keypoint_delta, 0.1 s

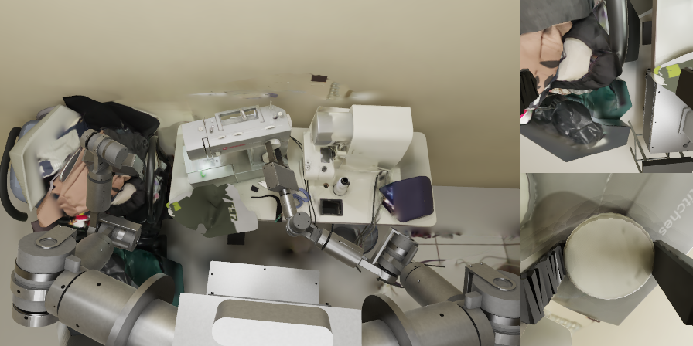R 58 1224 547, -23 -2 97, -51 -85 -14, 55. L -458 1252 452, 2 100 1, 99 -2 -14, 96. Camera 1458, 1 94 35, 100 -1 0

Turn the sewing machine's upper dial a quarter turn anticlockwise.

R500500500510486502489514498
